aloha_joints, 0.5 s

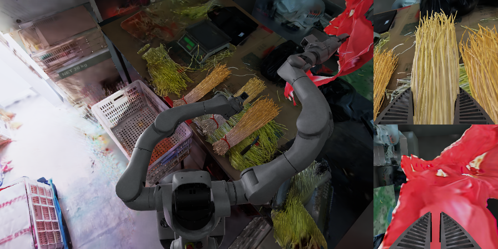R joints 102 -45 -163 -79 65 -62 -22, 635 -766 544, 50 -87 -4, -2 -5 100, 15. L joints -46 -16 93 -62 -115 47 43, 570 -334 143, 58 -37 -73, -73 -63 -26, 80. Camera -95 23 1179, 46 -2 -89, -6 -100 -1
[-0.803, -0.287, 1.620, -1.075, -2.008, 0.819, 0.753, 0.67, 1.783, -0.780, -2.847, -1.386, 1.127, -1.088, -0.377, 0.13]

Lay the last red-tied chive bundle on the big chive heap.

[-0.688, -0.289, 1.710, -1.085, -1.928, 0.718, 0.727, 0.34, 1.783, -0.780, -2.847, -1.386, 1.127, -1.088, -0.377, 0.11]
